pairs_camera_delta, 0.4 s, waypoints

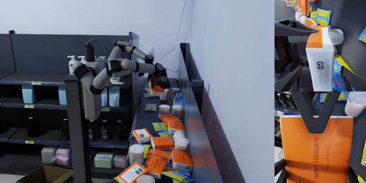R 141 -27 1852, -23 47 85, 97 3 25, 84. L 129 -64 1900, 14 76 -64, -17 65 74, 59. Camera 788, 0 -94 -34

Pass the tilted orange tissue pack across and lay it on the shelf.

R: position x=+1 y=-1 z=+3 rotation rx=+0.0 ry=+0.5 rz=+0.4 grip=-41 | L: position x=-1 y=+2 z=-6 rotation rx=-0.5 ry=+0.2 rz=+0.1 grip=-59
